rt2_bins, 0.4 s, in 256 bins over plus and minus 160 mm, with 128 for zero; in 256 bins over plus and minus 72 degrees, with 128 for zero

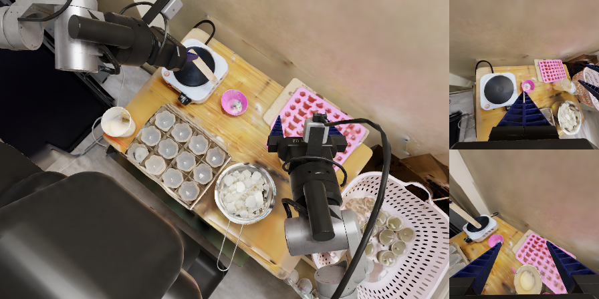R 469 -106 213, 71 55 -44, 61 -79 1, 99. L 435 176 237, 61 -35 -72, -15 -93 33, 2. Camera 194 -99 935, 15 12 -98, 61 -79 0

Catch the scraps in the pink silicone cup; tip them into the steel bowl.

0 135 94 142 130 126 116 9 130 93 129 127 131 123 255
